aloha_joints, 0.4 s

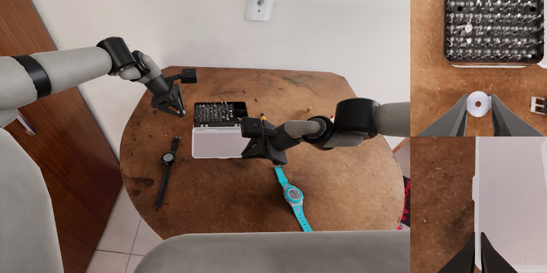R joints -64 65 -85 -121 28 11 -27, 392 -48 15, 13 65 -75, 98 0 17, 5. L joints -62 48 -61 -89 21 20 -63, 544 134 41, 0 -47 -88, -100 -1 0, 24. Torso joints 690. Base. Camera 66 58 443, 68 0 -73, -1 -100 -2
[-1.087, 0.839, -1.066, -1.547, 0.359, 0.340, -1.107, 0.27, -1.109, 1.130, -1.478, -2.116, 0.480, 0.190, -0.465, 0.06, 0.690, 0.000, 0.000, 0.000]

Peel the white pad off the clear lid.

[-1.036, 0.811, -1.049, -1.522, 0.326, 0.326, -1.107, 0.23, -1.109, 1.130, -1.479, -2.116, 0.480, 0.190, -0.465, 0.00, 0.690, 0.000, 0.000, 0.000]
